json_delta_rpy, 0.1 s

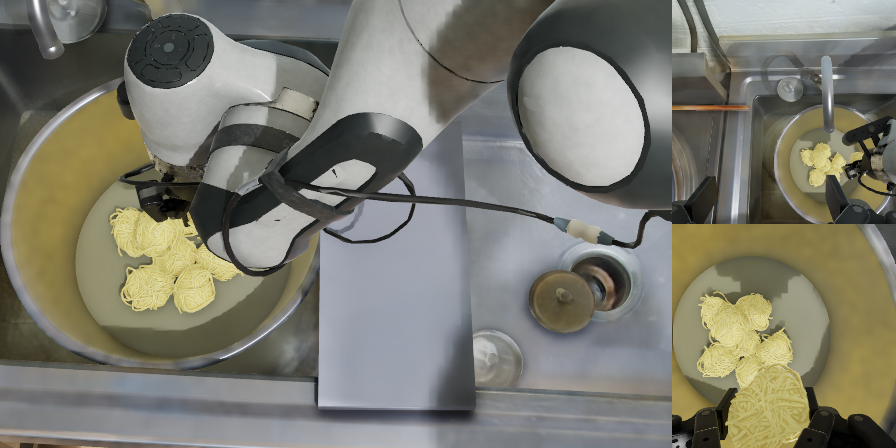R 380 135 -26, 5 3 -100, 32 -95 -1, 60. L 350 355 385, 46 0 -89, -3 -100 -2, 90. Camera -39 -14 950, 38 1 -92, 3 -100 0

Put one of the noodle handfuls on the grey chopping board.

{"right": {"position": {"x": 3.2, "y": -13.3, "z": 14.2}, "rotation": {"roll": 0.0, "pitch": 0.0, "yaw": -0.2}, "grip": 0.22}}
